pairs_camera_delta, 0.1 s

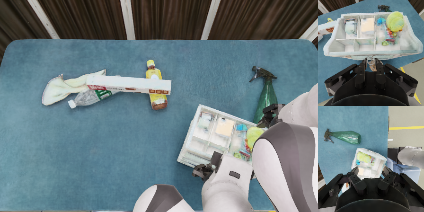R 257 93 560, -2 37 93, -6 93 -37, 85. L 159 184 646, 14 -4 99, 93 35 -12, 26. Camera 863, 1 -37 -93

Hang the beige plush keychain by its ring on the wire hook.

L: position x=+0 y=+0 z=+0 rotation rx=+0.0 ry=+0.0 rz=+0.0 grip=-26
